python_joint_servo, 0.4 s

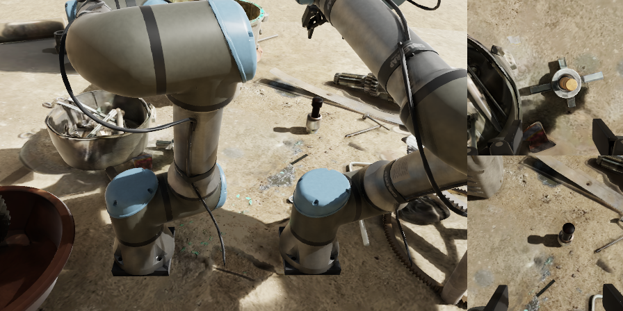R joints -72 -55 -111 -77 83 16, 380 -268 435, 49 0 -87, 0 -100 -1, 88. L joints -70 -71 -117 -74 87 35, 417 201 274, 17 -3 -99, -27 -96 -2, 69. Camera -561 1 764, 79 -2 -62, -1 -100 1
right.servo_j([-1.264, -0.951, -1.935, -1.349, 1.443, 0.274])
right.gripper.move(0.088)
left.servo_j([-1.224, -1.242, -2.043, -1.285, 1.516, 0.616])
left.gripper.move(0.069)

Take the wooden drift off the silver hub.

left.servo_j([-1.381, -1.470, -2.035, -1.213, 1.590, 0.615])
left.gripper.move(0.058)
